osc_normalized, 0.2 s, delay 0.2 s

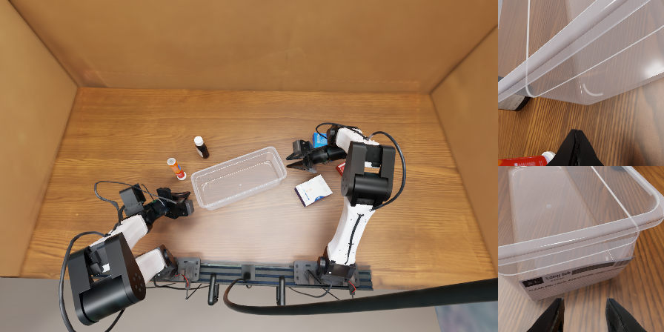R 368 -145 67, -3 87 -49, 100 6 6, 29. L 243 217 60, 62 -57 -54, -73 -18 -66, 0. Camera -8 -21 874, 41 3 -91, 3 -100 -2

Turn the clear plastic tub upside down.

[0.004, -0.003, -0.004, -0.006, -0.013, 0.005, 0.33, 0.000, 0.000, 0.000, 0.000, 0.000, 0.000, 1.00]
